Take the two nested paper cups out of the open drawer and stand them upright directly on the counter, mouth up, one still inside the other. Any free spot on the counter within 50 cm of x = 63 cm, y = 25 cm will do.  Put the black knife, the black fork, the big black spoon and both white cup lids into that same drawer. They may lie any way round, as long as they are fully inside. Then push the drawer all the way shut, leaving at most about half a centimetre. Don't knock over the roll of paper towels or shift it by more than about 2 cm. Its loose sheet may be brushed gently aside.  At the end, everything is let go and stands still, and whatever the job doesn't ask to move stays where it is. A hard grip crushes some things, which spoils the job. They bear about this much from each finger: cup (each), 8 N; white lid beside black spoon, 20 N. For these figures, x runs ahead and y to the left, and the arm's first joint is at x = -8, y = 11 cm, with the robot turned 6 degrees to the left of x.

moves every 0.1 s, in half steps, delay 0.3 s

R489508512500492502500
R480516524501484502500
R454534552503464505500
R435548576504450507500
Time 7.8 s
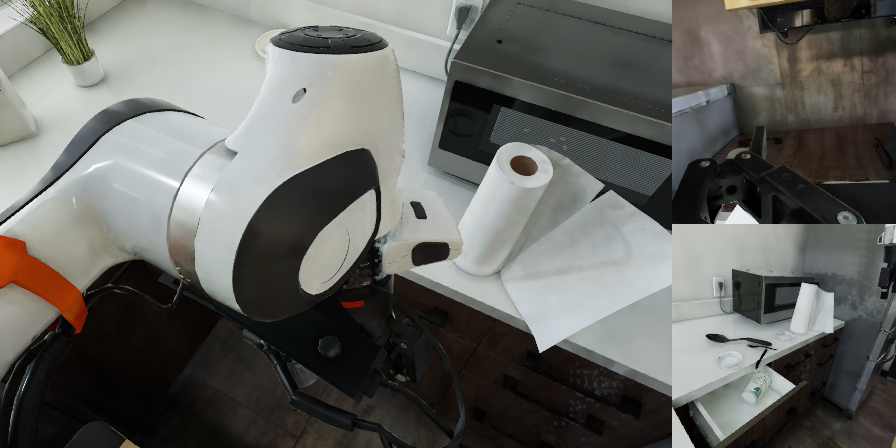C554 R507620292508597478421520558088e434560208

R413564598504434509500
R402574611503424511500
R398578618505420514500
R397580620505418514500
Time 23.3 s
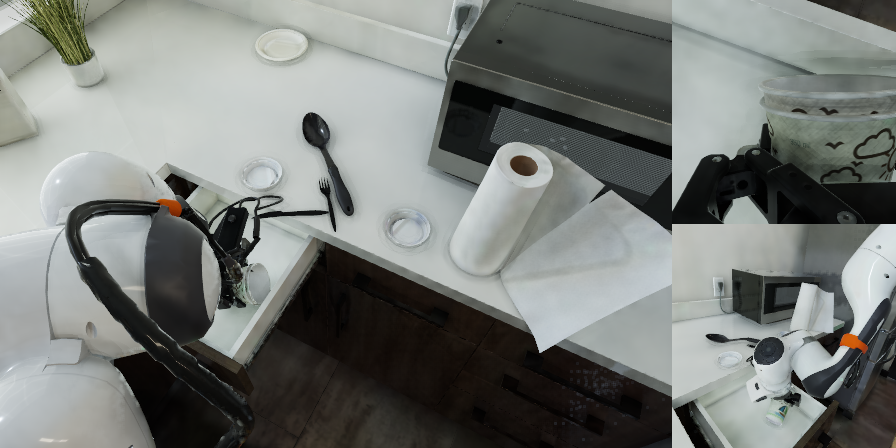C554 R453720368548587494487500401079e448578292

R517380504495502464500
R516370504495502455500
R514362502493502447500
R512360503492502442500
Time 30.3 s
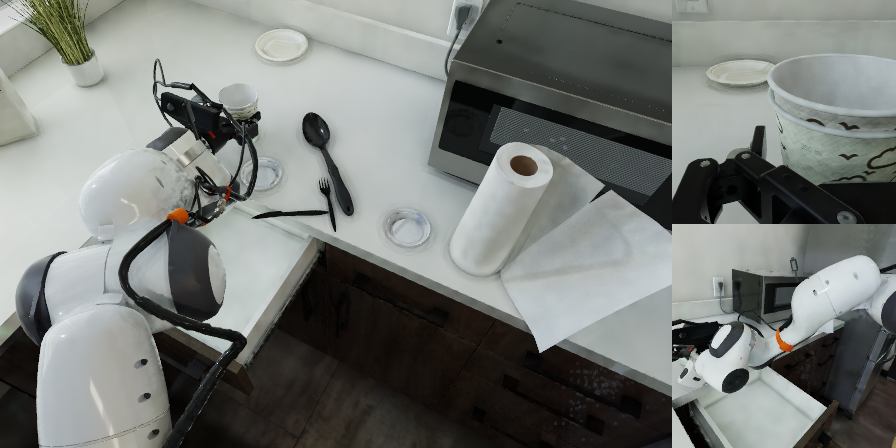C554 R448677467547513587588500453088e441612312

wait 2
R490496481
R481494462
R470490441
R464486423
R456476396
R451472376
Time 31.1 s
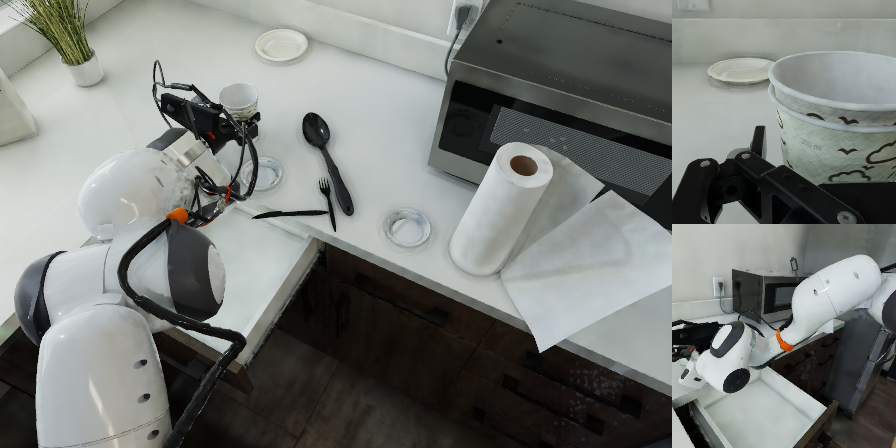C554 R447678466546514588589500454088e441611311

R468460366494512509500
R487448363487518519500
R530440367477528533500
R558436370468534544500
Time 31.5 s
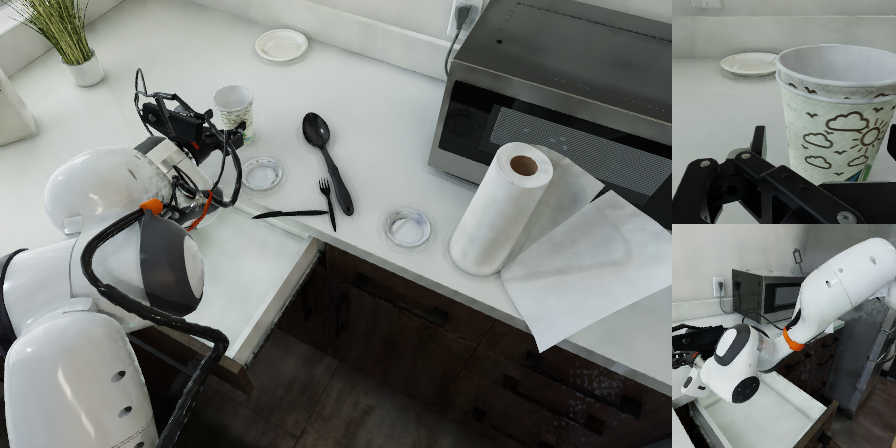C554 R439677457545515588589500455088e438601307

R579456376458538553460
R588476380452540560460
R598498381446542565460
R600516381445542569460
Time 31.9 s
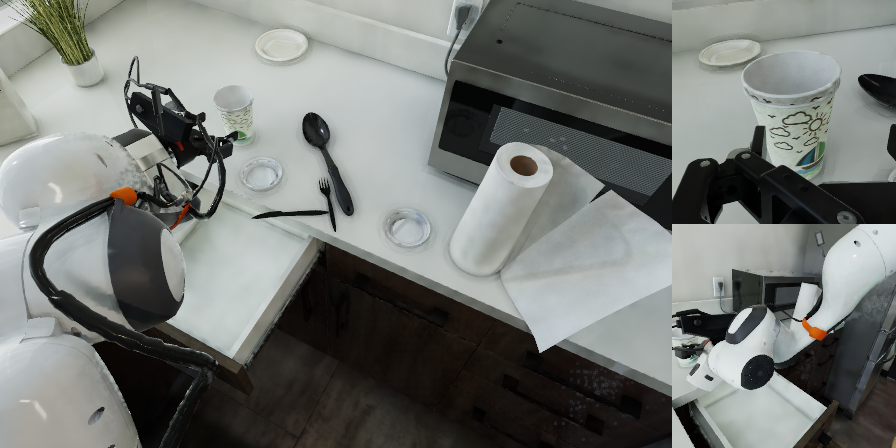C554 R441669442552532580581511443086e439586298

R602528382445542571470
R600534381444542573481
R598536382446540575491
R596536380444540575500
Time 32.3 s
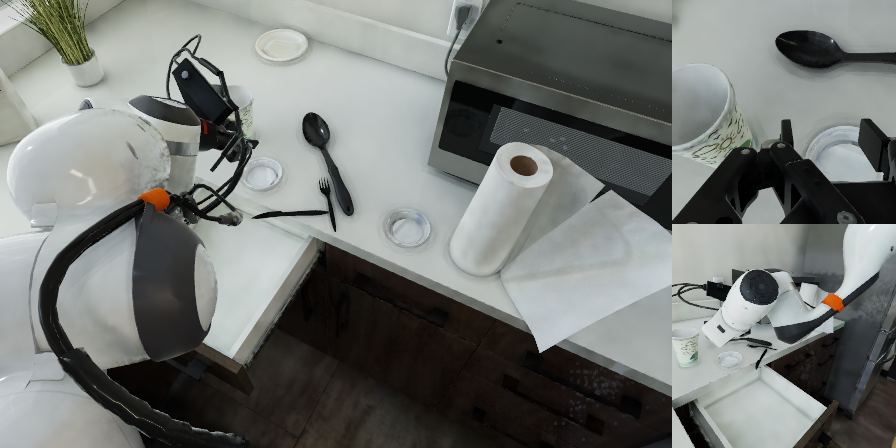C554 R457666429550567555559520422048e450575290

R585534383445538571500
R572530394448534567500
R542522422460524554500
R518520447468516544500
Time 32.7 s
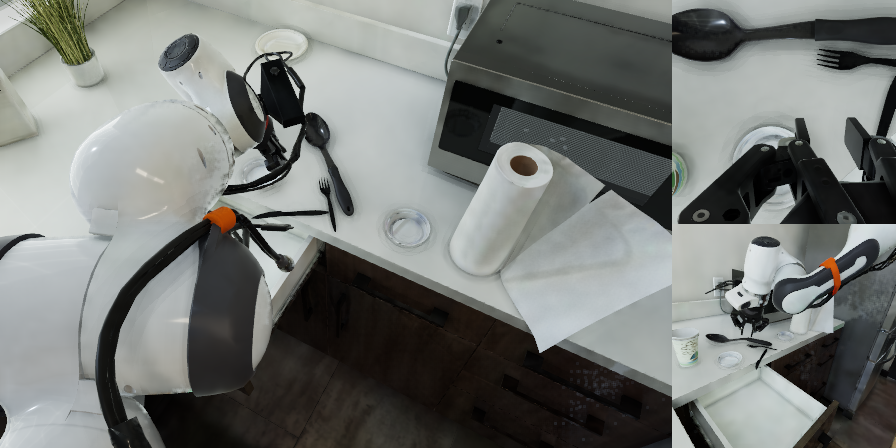C554 R477670414528593525530516406033e462572285

R489520470478506530500
R471518484482500520500
R465516491486496513500
R465512491489494512500
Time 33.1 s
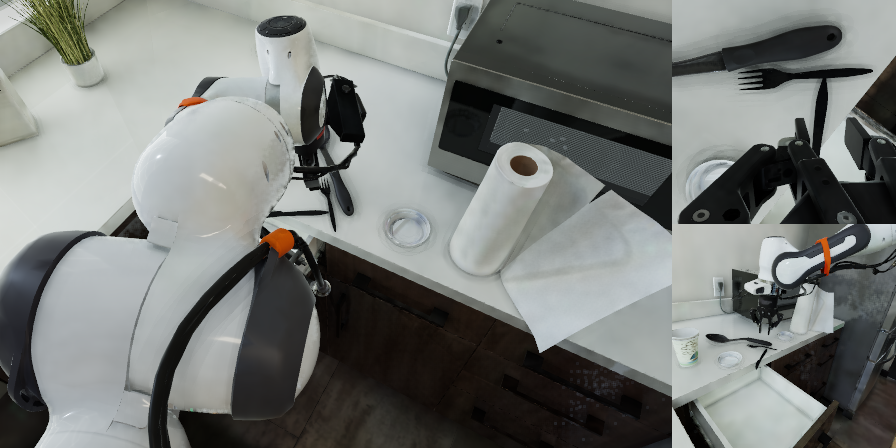C554 R490672403507600506511505401033e470572284

R469510490491494510500
R472510489491494510500
R480508491492496506500
R487506495495498505500
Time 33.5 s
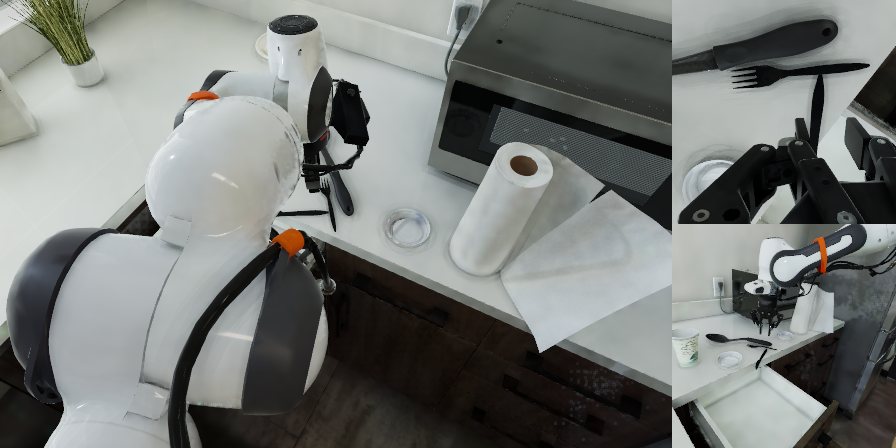C554 R489673402504600503510503401033e471574285

R494504499
hold
hold
hold
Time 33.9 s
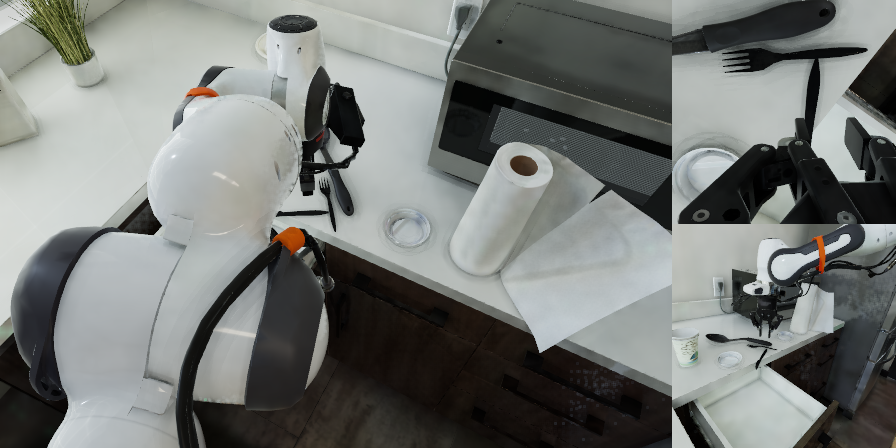C554 R486674401500600500511500401033e471574286

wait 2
R500518498
R500540498
R500564498500504500500
R502584499
R504588501503506497500
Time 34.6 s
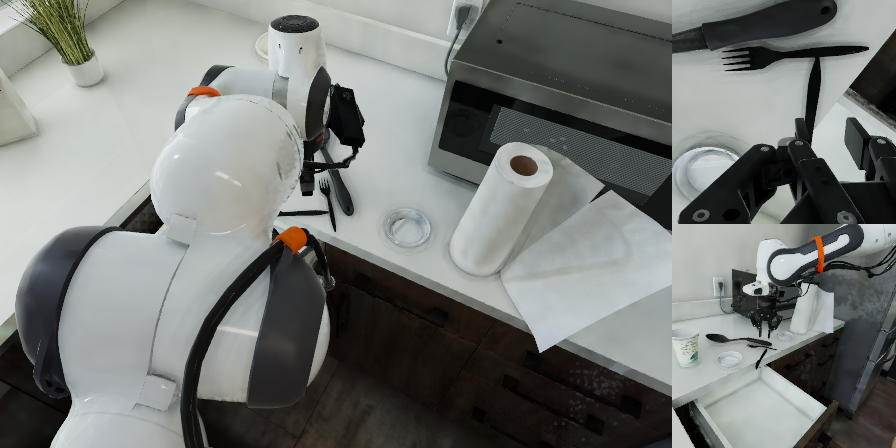C554 R486675401500600499512499401033e472575287

R506586501505506497500
R506568500505506495500
R508552500504504493500
R509536498504504493500
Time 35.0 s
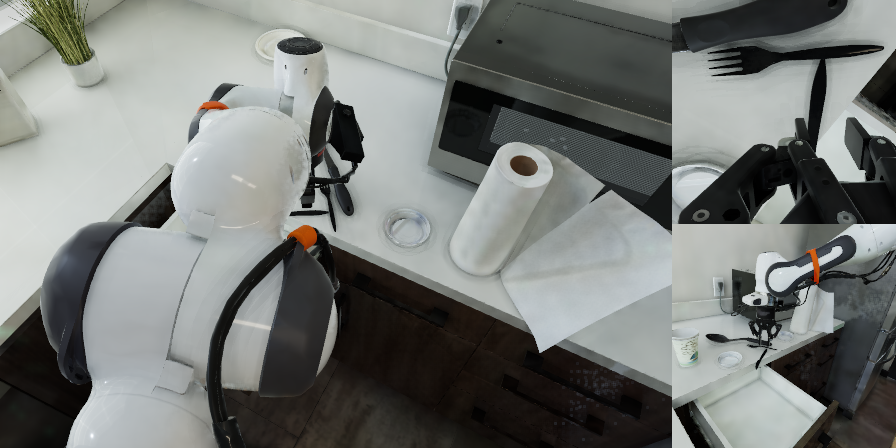C554 R485685401497600498511498401033e473578290

R508524500504504491500
R508518500504504491500
R509516498504504491500
R509512498504504491500
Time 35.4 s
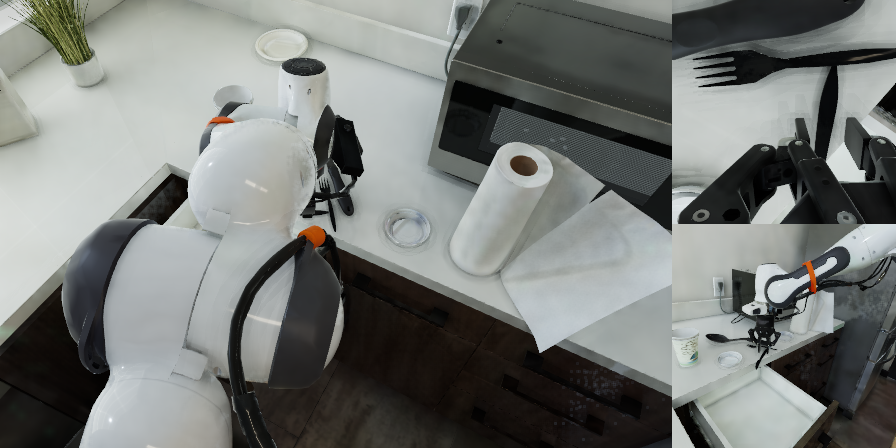C554 R485693401496600498511498401033e474581292

R509510498504504491500
R509508498504504493500
R507508498504504493500
R507508498504504493500
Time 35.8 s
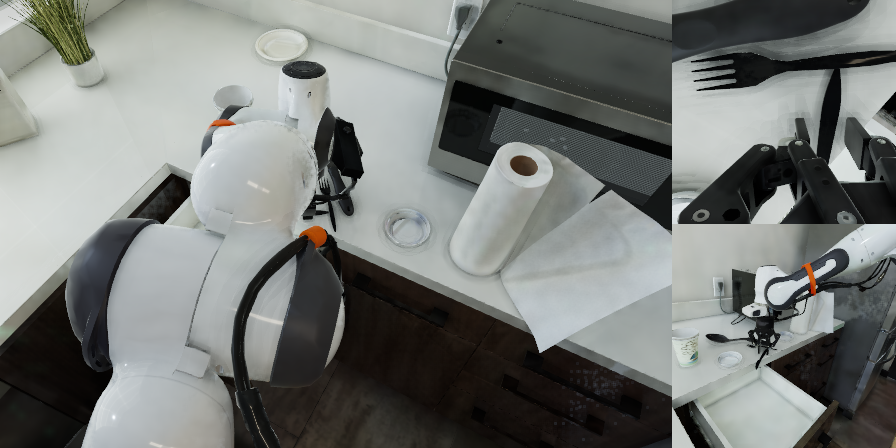C554 R485694401497600498511498401033e475582293

R505506497504504493500
R503502497503502495500
R501502494
R502502492
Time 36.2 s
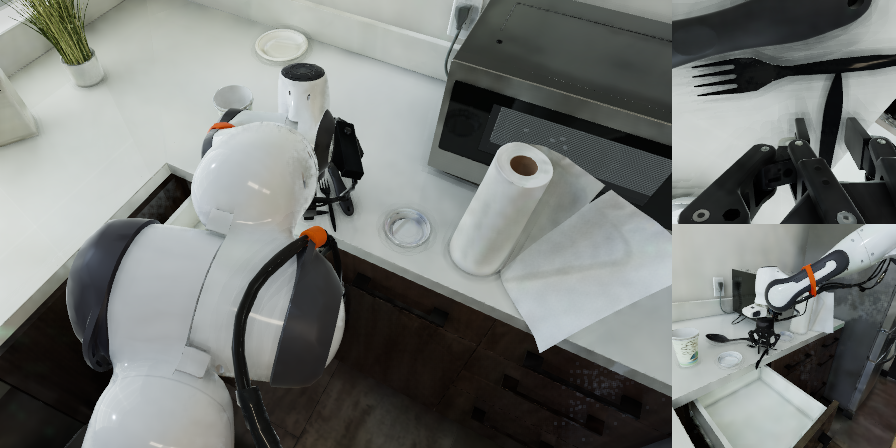C554 R486695402498600499510499401033e475582293

R502502492
R502502492
R502502492
R502502492
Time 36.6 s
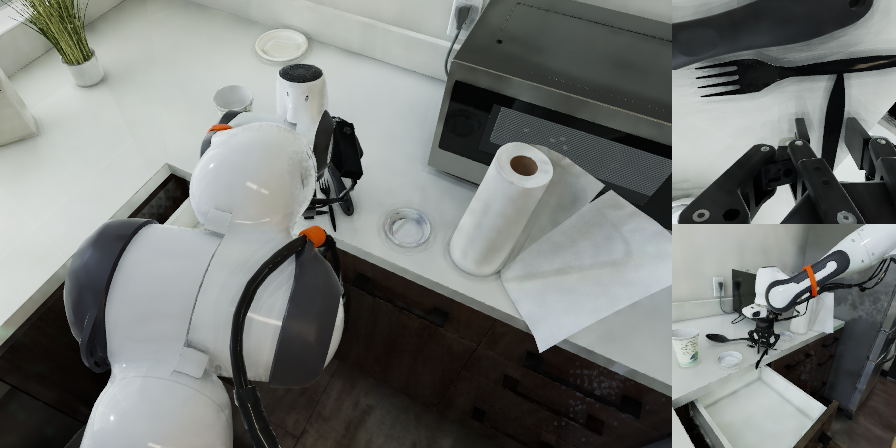C554 R486695402499600500510500400033e474581293

R502502492
R502502492
R501502494
R501502496
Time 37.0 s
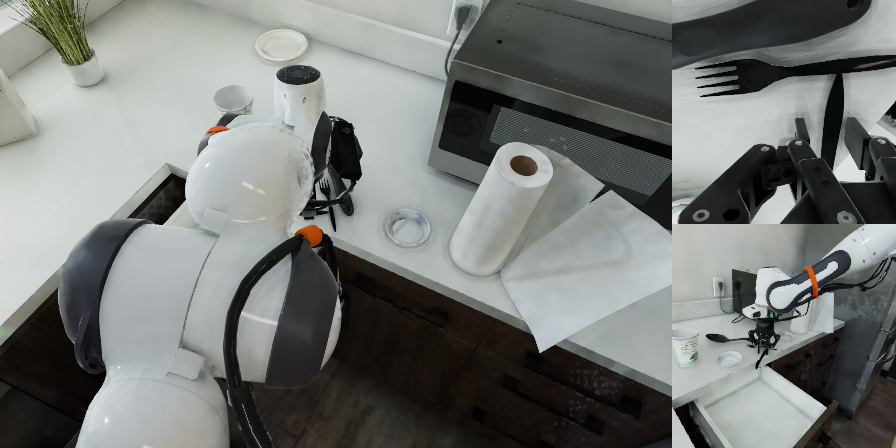C554 R486695402500600501510501400033e474581292

hold
hold
hold
R499502498
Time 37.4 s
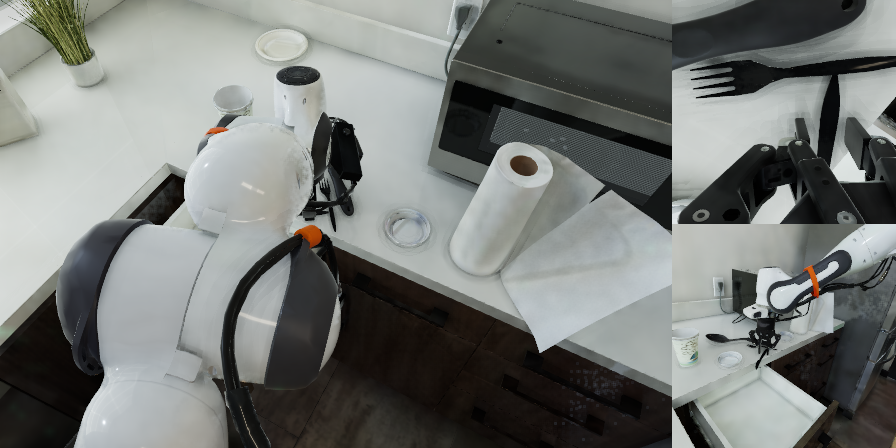C554 R486695401500600501509500400033e474580292

R499504498
R499504498498500500466
R499504498498500500466
R500504502500500500470
R499504506500500502481
R498504510501502502488
R498504510501502502488
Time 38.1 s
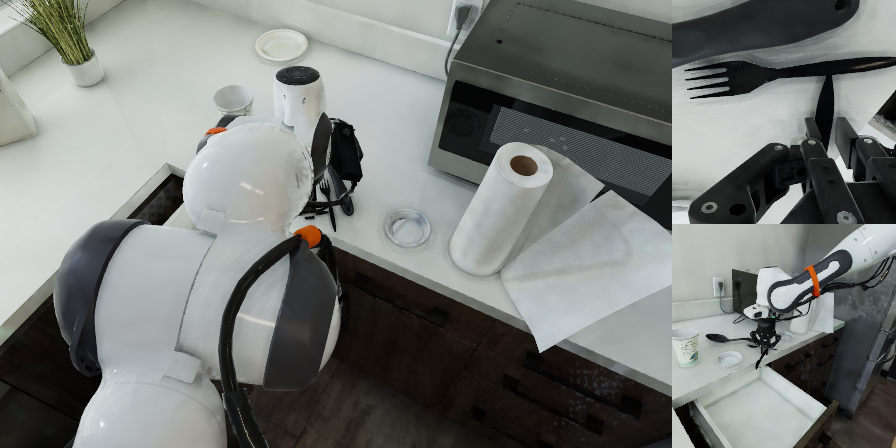C554 R486695400501600500510499400015e474580291

R498504510501500502488
R498504510
R498504510
R498504510
R498504510
R498504510
R498504510
R498504510
R498504510
R498504510
R498504510
R498504510
R498504510
R498478510
R498452510
R489430503
R482408499
R454414486
R427430471
R388458447
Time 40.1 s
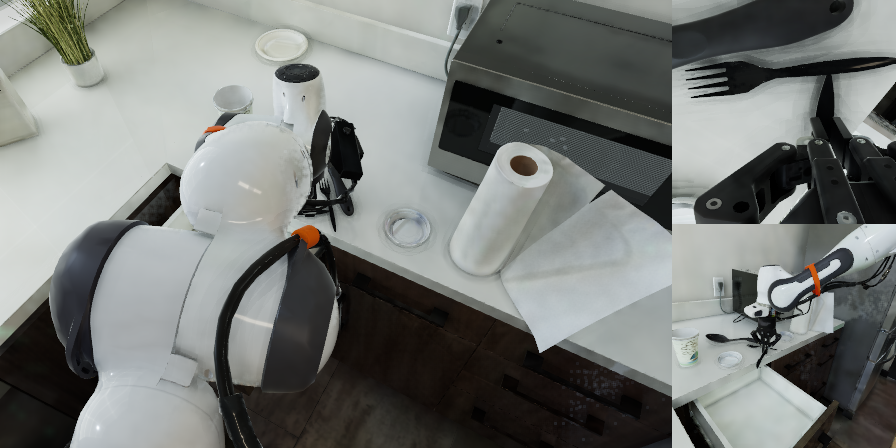C554 R487692400501600500510499400011e473579290

R362478428
R345488419
R342490417
R342490415
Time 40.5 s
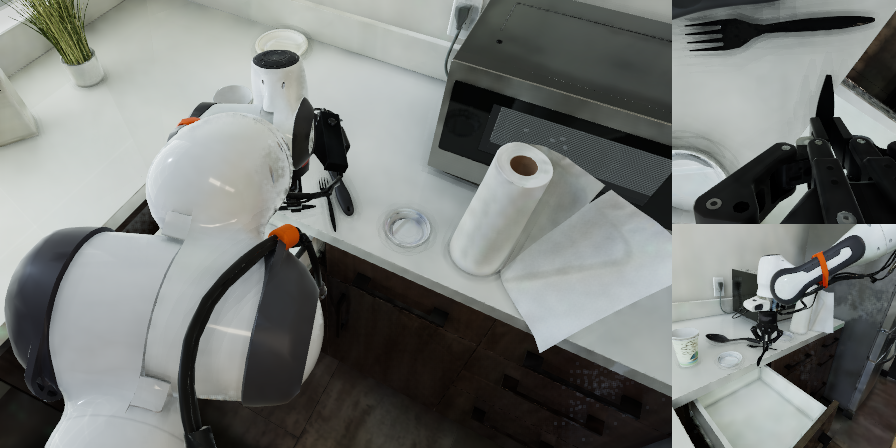C554 R477686396501600499510499401011e469573286

R347490414506504501490
R352492417506504501490
R355496422506502501490
R378516436505502503490
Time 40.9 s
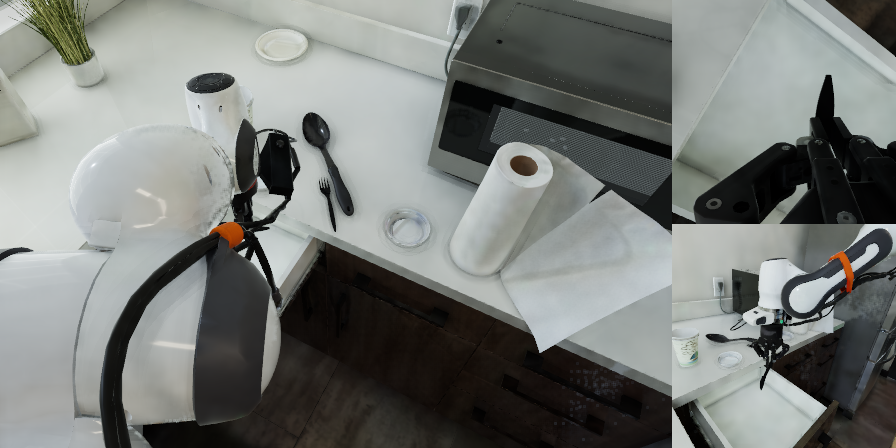C554 R454688383501600497511497401011e462567279

R397538449505502503490
R431572470505502503490
R457598489505502503490
R476620506505502503490
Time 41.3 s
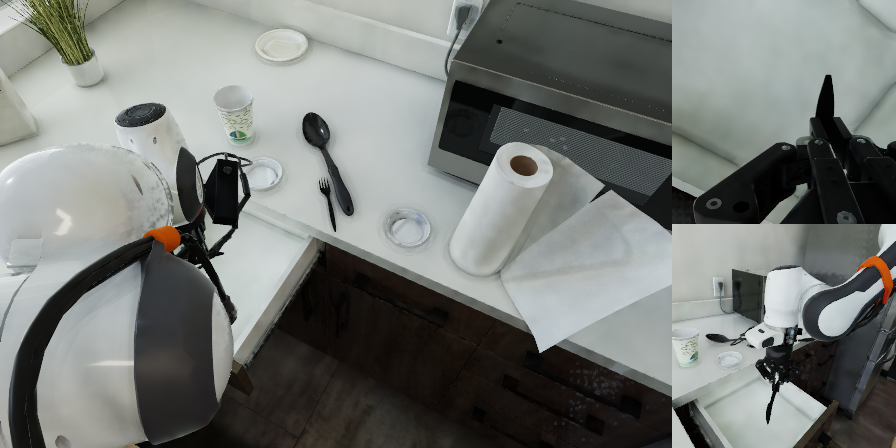C554 R433692370502600497510497401011e456564274

R485636519
R487632526
R486622530
R485588535
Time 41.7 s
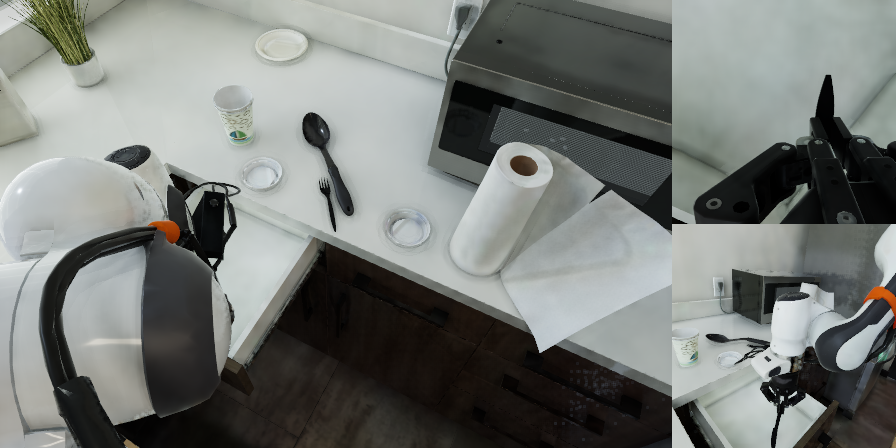C554 R427707364502600498510498400011e455567279

R483560541
R484532546
R485516544
R487506544506500501516
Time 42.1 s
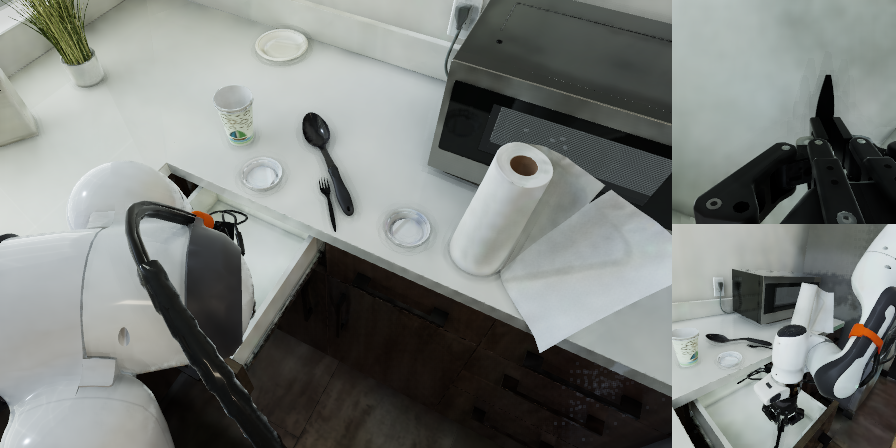C554 R427726362501600497509497400011e456575290

R487500542506500501516
R488498540506500501515
R488496538506500501506
R488496538
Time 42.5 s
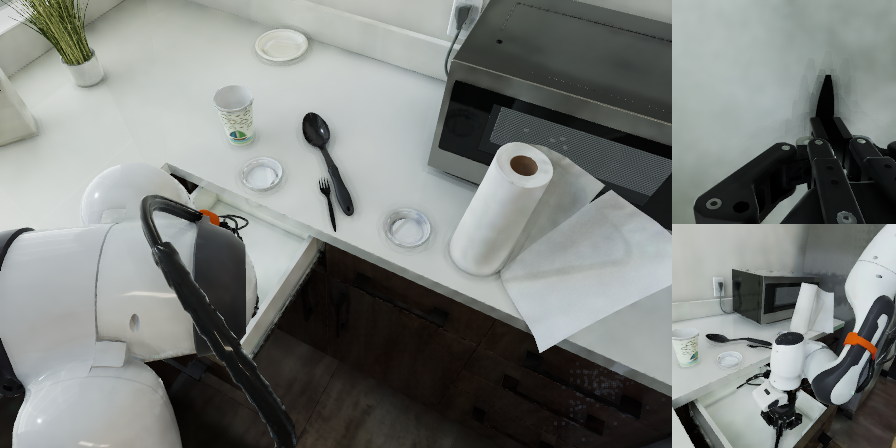C554 R427730362500600497509497400016e456578293

R490496539
R490496539
R492496533
R493498521
